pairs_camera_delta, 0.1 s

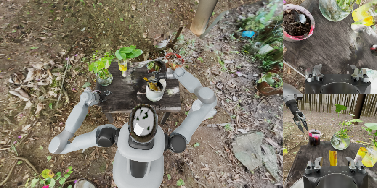R 49 -141 1343, -91 9 41, 7 -93 37, 60. L -282 18 1326, 33 -3 94, 65 -72 -25, 71. Camera 1377, 2 -46 -89

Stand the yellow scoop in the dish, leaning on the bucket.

R: position x=+2 y=+0 z=+1 rotation rx=+0.0 ry=-0.1 rz=+0.0 grip=+1 | L: position x=+0 y=+0 z=+0 grip=-2
